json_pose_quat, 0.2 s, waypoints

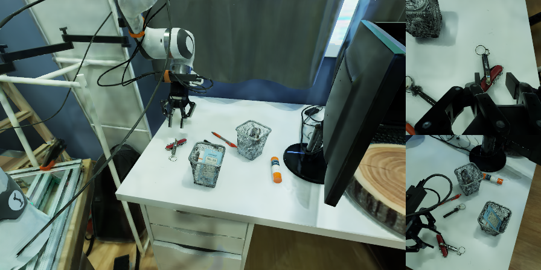R 391 349 91, -25 -54 -80, -89 45 -2, 43. Camera 308 -313 500, 23 79 -57, 96 -28 0
{"arm": {"position": [0.391, 0.349, 0.091], "rotation": [0.260, 0.493, -0.812, 0.173], "gripper": 0.043}}

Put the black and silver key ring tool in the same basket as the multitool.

{"arm": {"position": [0.395, 0.353, 0.086], "rotation": [0.270, 0.502, -0.804, 0.168], "gripper": 0.042}}
